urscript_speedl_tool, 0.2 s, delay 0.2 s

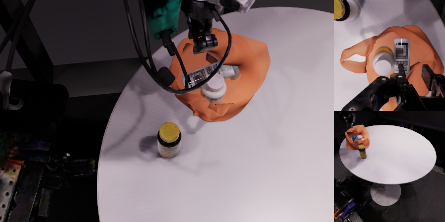R 58 612 428, 1 100 2, -24 -2 97, 32. Camera 801, 0 91 41, 100 0 0

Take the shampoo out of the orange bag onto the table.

speedl(in_tool([0.000, -0.002, 0.002, 0.00, 0.00, 0.00]), a=5)
rq_move(161)
